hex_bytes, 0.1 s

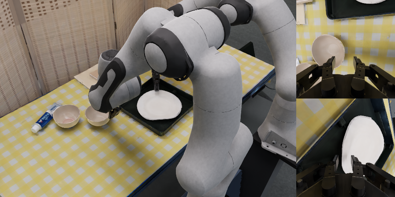R 41 968 1118, 4 82 -58, 5 -58 -82, 30. L -169 895 879, -15 98 16, 70 22 -68, 43. Camera 1008, 0 68 73, 100 0 0

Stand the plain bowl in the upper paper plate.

800800800800800800A3680080080080080080080D
